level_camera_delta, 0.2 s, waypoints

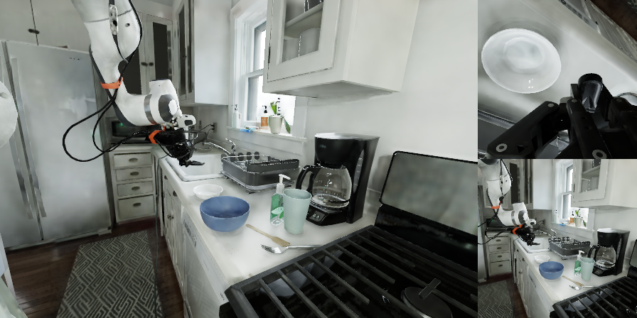R -230 212 835, 15 94 32, -91 0 42, 23. Camera 365, 1 21 98, 100 -4 0

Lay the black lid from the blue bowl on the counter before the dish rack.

R481538546506509497477
